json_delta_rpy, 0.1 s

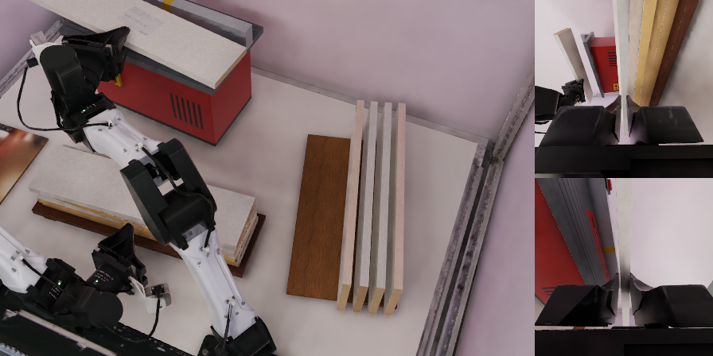R 429 99 311, 98 20 -1, 3 -9 100, 15. L 140 -19 104, 97 -23 -13, -13 1 -99, 6. Camera -309 -439 1073, 55 18 -82, 31 -95 0

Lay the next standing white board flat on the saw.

{"right": {"position": {"x": 0.1, "y": 1.0, "z": -11.2}, "rotation": {"roll": -0.7, "pitch": 0.1, "yaw": 0.0}, "grip": 0.00}}
